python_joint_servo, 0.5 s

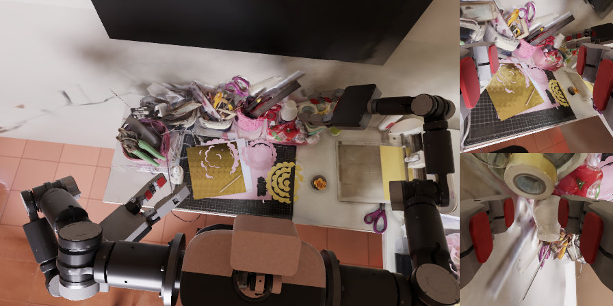R joints -27 81 -112 43 -124 78 118, 598 -179 182, 30 57 -77, -92 38 -7, 65. L joints -123 -47 77 115 -86 109 -154, 258 252 230, 79 -56 -24, -36 -75 55, 106. Camera 6 58 1296, 33 2 -94, 11 -99 1
right.servo_j([-0.475, 1.415, -1.954, 0.751, -2.158, 1.365, 2.052])
right.gripper.move(0.065)
left.servo_j([-2.154, -0.826, 1.342, 2.011, -1.508, 1.909, -2.689])
left.gripper.move(0.106)

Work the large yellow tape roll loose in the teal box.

left.servo_j([-2.158, -0.824, 1.344, 2.008, -1.509, 1.912, -2.692])
